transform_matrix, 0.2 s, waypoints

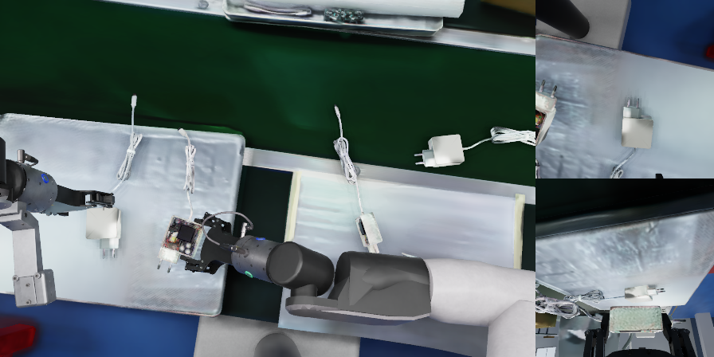R 246 190 140, 12 71 -69, -98 20 3, 59. L 273 372 189, 3 -8 -100, -25 96 -9, 69. Camera 193 56 981, 21 3 -98, 13 -99 0
right matrix: -0.157 -0.980 0.124 0.246 -0.675 0.198 0.711 0.190 -0.721 0.028 -0.692 0.140; gripper: 0.059
left matrix: -0.967 -0.252 0.030 0.273 -0.254 0.963 -0.085 0.372 -0.007 -0.090 -0.996 0.189; gripper: 0.069

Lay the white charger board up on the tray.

right matrix: -0.140 -0.983 0.121 0.230 -0.690 0.185 0.700 0.187 -0.710 0.014 -0.704 0.074; gripper: 0.018
left matrix: -0.986 -0.165 0.001 0.259 -0.165 0.986 0.001 0.387 -0.001 0.001 -1.000 0.138; gripper: 0.070
